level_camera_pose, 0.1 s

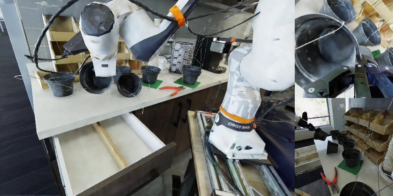R -164 185 627, -17 53 83, 57 -63 52, 2. Camera 396, 4 47 88, 100 -9 0
R459546407483553583557437552002

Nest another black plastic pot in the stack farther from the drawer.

R458545408483554582559438553001
